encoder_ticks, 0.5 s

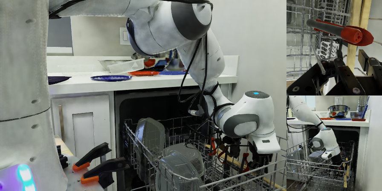R joints 5 83 -14 -67 43 165 62, 749 -107 -343, 32 -4 -95, 94 -10 32, 33. Camera 2 -328 93, 59 78 -20, 80 -60 0
2104,2987,1890,1290,2536,3921,2757,33

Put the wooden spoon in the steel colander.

2096,3102,1841,1469,2497,3840,2842,34
